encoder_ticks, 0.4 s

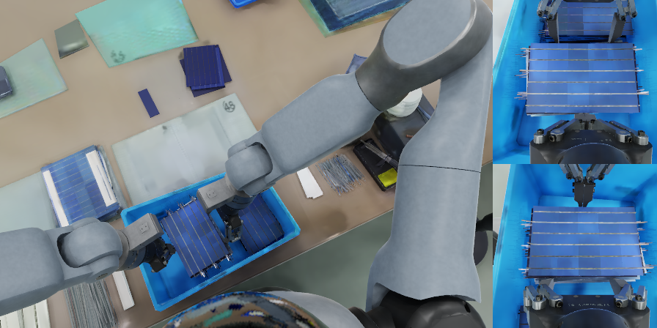R joints -124 -62 66 120 74 -22 -11, 309 -34 68, -4 32 -95, 99 13 1, 81. L joints 118 54 -58 -128 -84 24 2, 296 81 71, 3 -31 -95, -99 -12 1, 2. Camera 91 -20 944, 36 -16 -92, -39 -92 0
636,1343,2799,3415,2884,1793,1919,81,3391,2661,1383,594,1097,2326,2072,2

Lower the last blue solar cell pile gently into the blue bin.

568,1316,2798,3385,2872,1814,1958,80,3464,2701,1379,625,1104,2286,2022,2
